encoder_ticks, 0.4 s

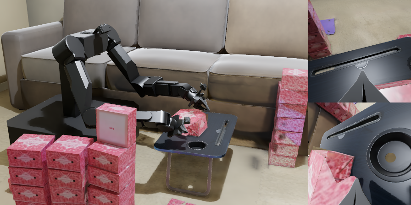R joints -34 18 22 -64 -67 1 52, 596 -141 303, 53 63 -56, 19 -74 -65, 0. L joints 39 -2 -27 64 17 7 -39, 662 55 356, 83 -24 -50, -28 -96 0, 0. Camera 992 -1665 1029, -32 88 -34, 94 34 0
1659,2251,2298,1317,1286,2059,2635,0,2497,2026,1740,2775,2246,2130,1606,0

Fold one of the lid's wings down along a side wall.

1659,2251,2298,1317,1286,2059,2635,0,2488,1984,1790,2812,2347,2052,1554,0
